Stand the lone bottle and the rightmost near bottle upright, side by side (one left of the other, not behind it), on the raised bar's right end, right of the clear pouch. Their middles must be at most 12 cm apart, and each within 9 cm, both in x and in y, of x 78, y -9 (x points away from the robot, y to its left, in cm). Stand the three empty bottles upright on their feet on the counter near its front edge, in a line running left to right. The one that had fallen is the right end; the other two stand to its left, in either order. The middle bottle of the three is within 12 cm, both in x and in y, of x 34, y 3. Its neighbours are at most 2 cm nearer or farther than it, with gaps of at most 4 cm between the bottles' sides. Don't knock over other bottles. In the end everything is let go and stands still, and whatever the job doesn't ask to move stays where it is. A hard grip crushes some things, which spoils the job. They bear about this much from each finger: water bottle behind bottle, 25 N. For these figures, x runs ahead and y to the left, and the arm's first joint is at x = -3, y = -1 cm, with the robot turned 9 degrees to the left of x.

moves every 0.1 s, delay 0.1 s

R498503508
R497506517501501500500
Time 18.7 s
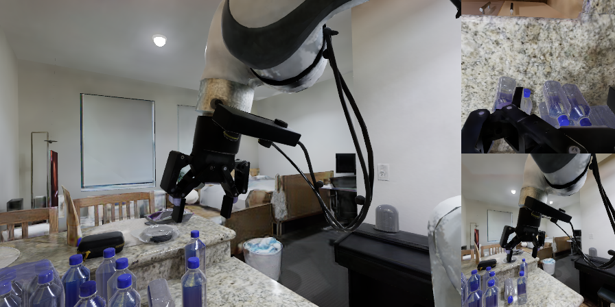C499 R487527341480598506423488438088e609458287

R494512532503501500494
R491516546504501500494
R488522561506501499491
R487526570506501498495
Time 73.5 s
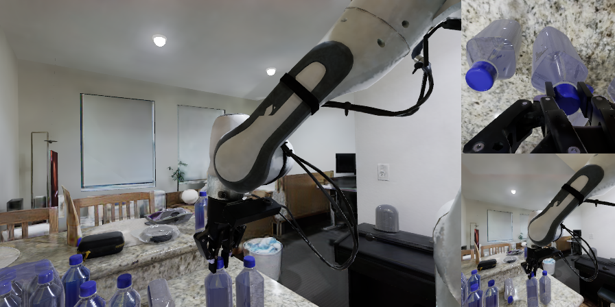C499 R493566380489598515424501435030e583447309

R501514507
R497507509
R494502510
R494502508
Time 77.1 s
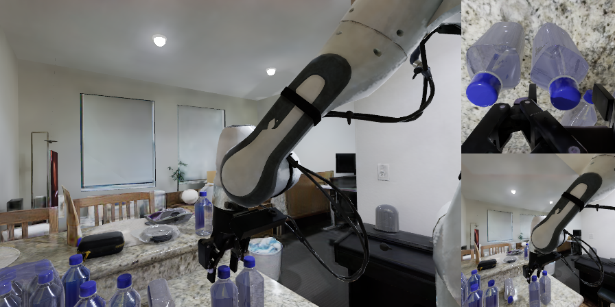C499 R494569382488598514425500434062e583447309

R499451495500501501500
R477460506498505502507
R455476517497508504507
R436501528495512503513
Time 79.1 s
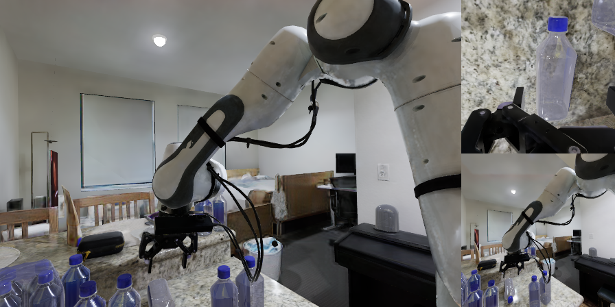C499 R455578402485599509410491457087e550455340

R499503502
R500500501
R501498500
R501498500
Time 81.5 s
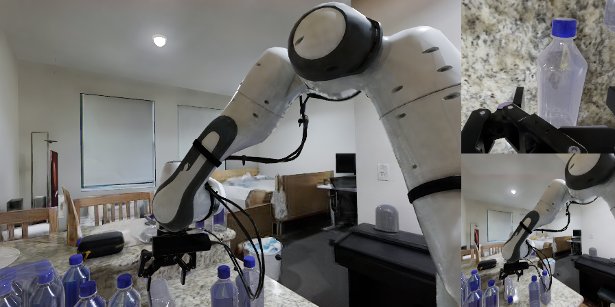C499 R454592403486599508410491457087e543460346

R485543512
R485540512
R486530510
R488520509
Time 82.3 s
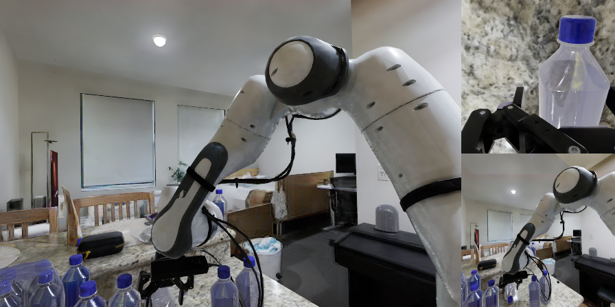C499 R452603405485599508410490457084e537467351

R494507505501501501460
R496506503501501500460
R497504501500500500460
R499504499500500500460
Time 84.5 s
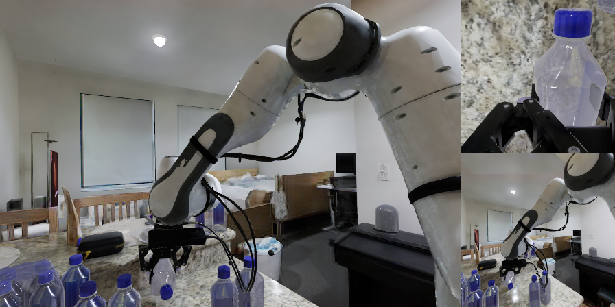C499 R451585406485598511409490459057e544459344

R510491491
R508491494
R505493497
R502497499
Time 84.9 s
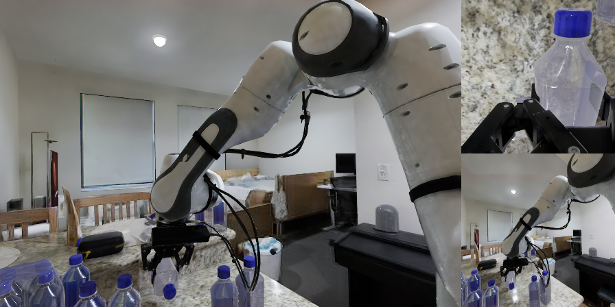C499 R453583404485598509410490457057e546458343

hold
R498503501
R498503501
R497503502
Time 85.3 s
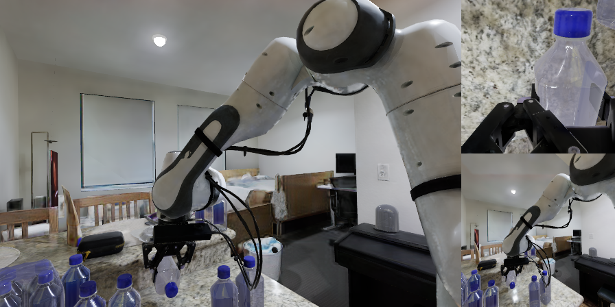C499 R454582403485599508410490457057e547457342

R497502502
R497502502
R497502502
R497502502
R497502502
R497501502
R497501502
R497500502
R497500502
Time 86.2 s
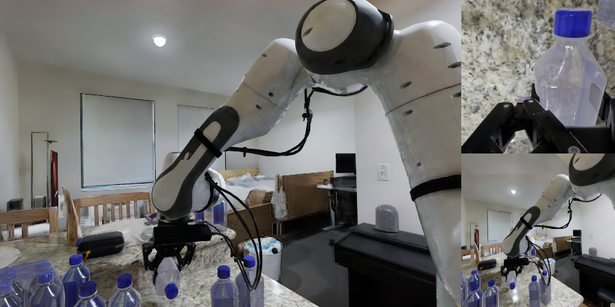C499 R454583403485599508410490457057e547457343

R497500502
R498500501
hold
hold
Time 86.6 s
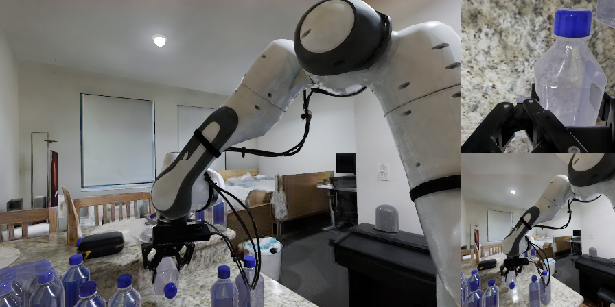C499 R453583404485599508410490457057e546457343

hold
R506497503497502500490
R512494506493504501490
R523489512487506500490
R533485515482508500490
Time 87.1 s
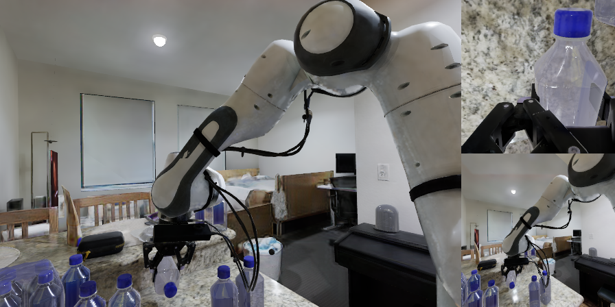C499 R455583405484599504409487462057e548457344

R543478519476510500490
R548473520472511500490
R552471519469512501490
R552471517467512501490
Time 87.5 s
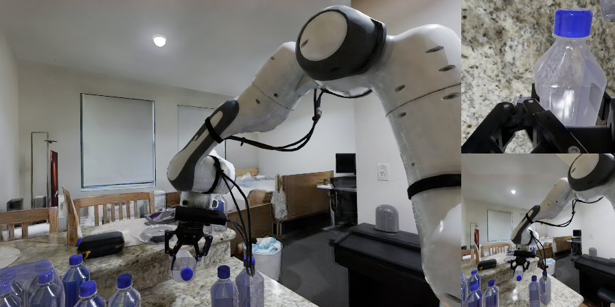C499 R468578412482596481405478478057e552458349

R552475515467513501490
R551480514466513501490
R550486511466513501490
R550490509465514501490
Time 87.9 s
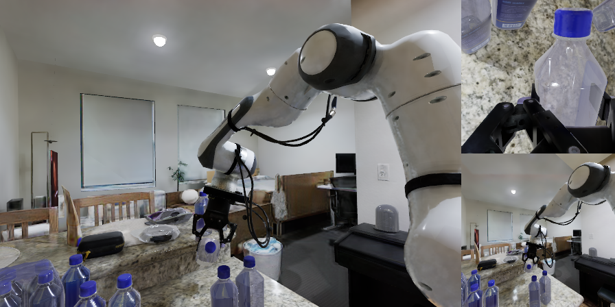C499 R485570417475585454404473501057e557460356

R550493507465514501490
R550495505465514501490
R550497502465514501490
R551498500465515500490
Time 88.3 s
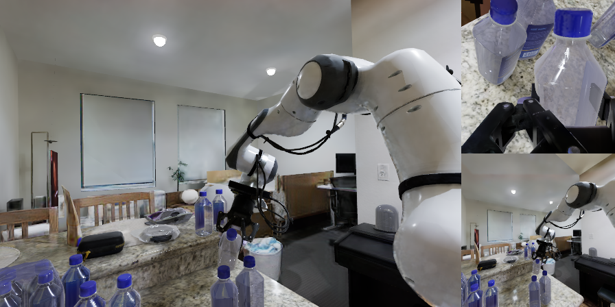C499 R501569419464565433407473524057e562466367

R551499496464515499490
R551500493463515498490
R548506484464515498490
R545511476464514498490
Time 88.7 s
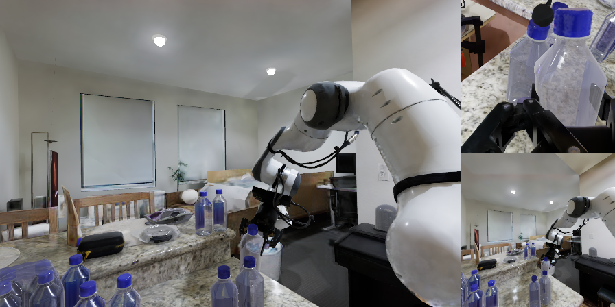C499 R517571417452539422413483546057e568474377

R532519466470511498490
R521525457475509498490
R508525461482506498490
R501523468488503498490
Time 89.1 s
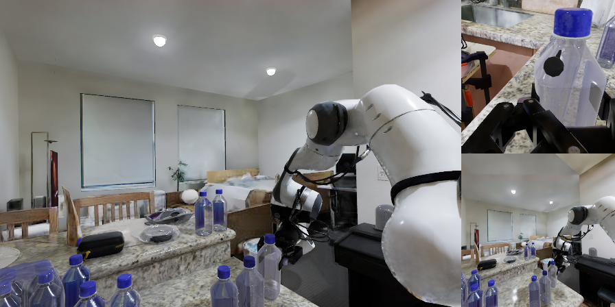C499 R526580408443518420418495557057e573481383

R499518479493501498490
R499517487497501497490
R499511491499500497490
R500506493
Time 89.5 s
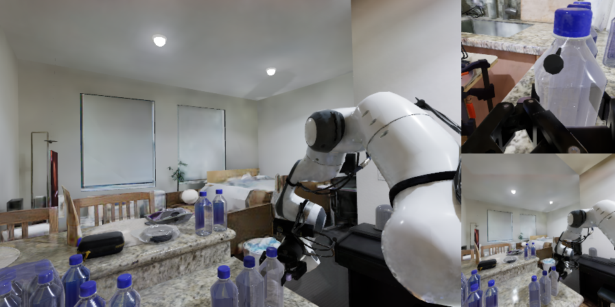C499 R525584405442513420419498558057e573484385

R501505494
R501505494
R501505494
R501505494
R501505494
R501505494
R501505494500500497531
R501505494500500497531
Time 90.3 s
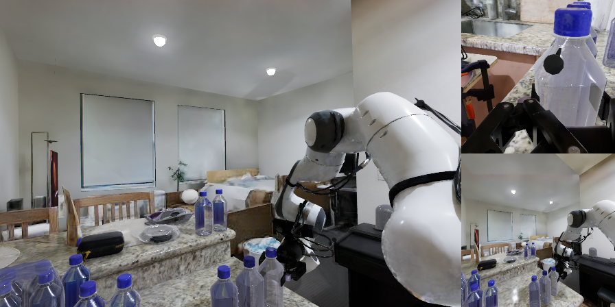C499 R525584404442513420419498558057e573484385

R502505494500500497531
R502502494499500498523
R503499496499500498513
R503497499
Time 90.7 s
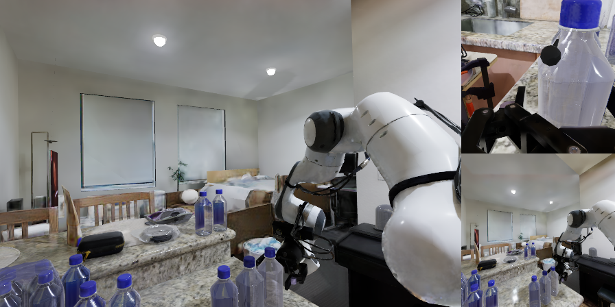C499 R525586403442514420419499558088e572484385

R502497500
R501496500
R501496500
R500496500
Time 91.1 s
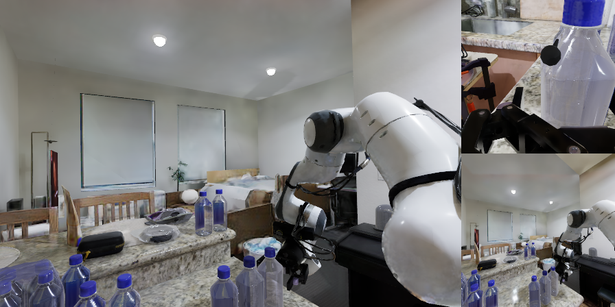C499 R525587403442514420419500559087e572484385

R500497499
R500498499
R501499499
hold
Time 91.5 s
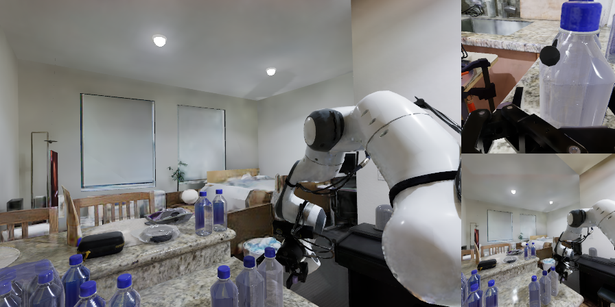C499 R525586403442515420419500559087e572484385

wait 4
R506498508
R511497516
R520494529
R526490539
R531482547
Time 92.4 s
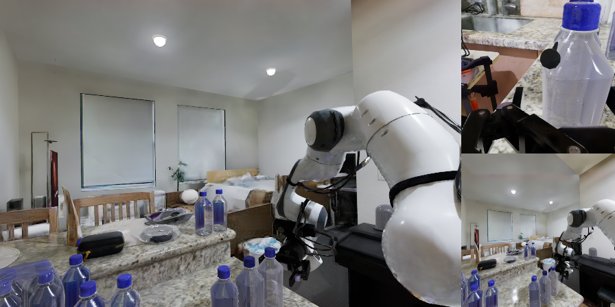C499 R529584407442517420419501559087e574484385

R533478550
R529476545498499502500
R524477539498498502500
R514486526498498502500
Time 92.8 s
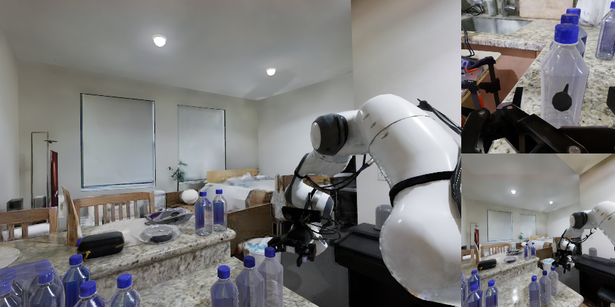C499 R538576419441517421420500560087e578486386

R507495516498498502500
R503502509497498502500
R501504505497498502500
R501505504497498502500
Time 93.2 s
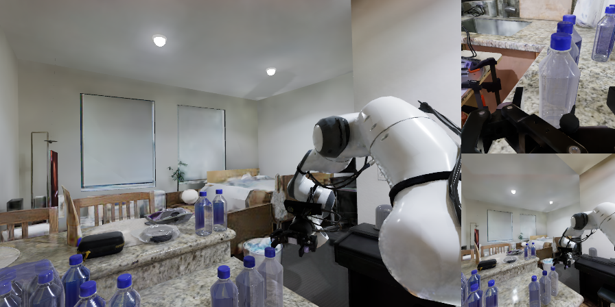C499 R539574422441518421420500560087e579488387

R501504504498498502500
R501503505498498502500
R501501505
R500500504
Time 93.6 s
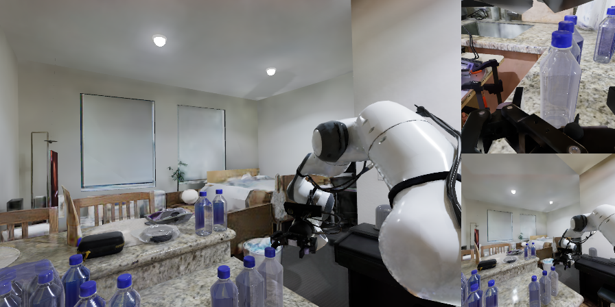C499 R540575422442515420419501558087e579490389

R500499503
R500498501
R500497500
R500498499
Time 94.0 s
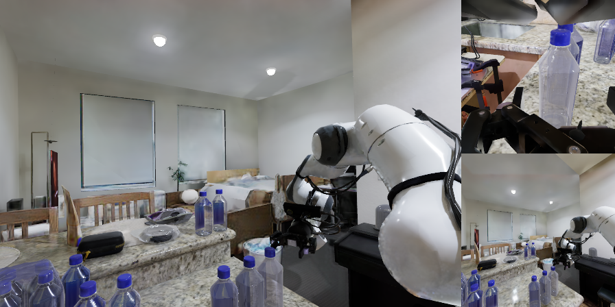C499 R540575424443514419418500558087e579492390

R500498498
R500499498
R500499498
R499499498
R499499498
R499499498
R500499498
R500499498
R500499498
R500499498
R500499498
hold
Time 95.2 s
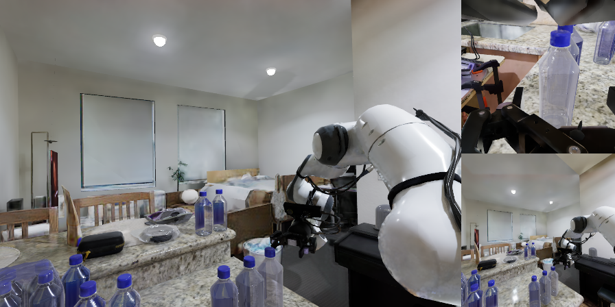C499 R540575423443514419418500558087e580492389

hold
hold
hold
R500502501
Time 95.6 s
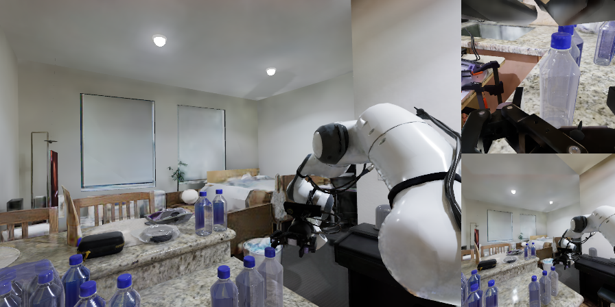C499 R540574423443514419418500558087e580491389

R500502501
R500502501
R500502501
R500502501
R500502501
R500502501
R500502501
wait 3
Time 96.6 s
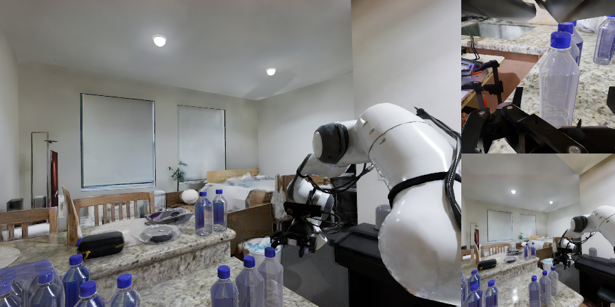C499 R540574423443514419419500558087e580491389

hold
hold
hold
hold
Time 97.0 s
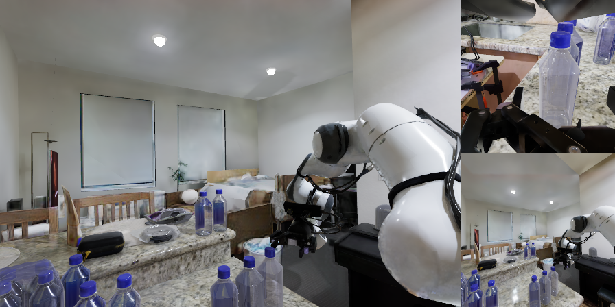C499 R540574423443515419419500558087e580491389

done
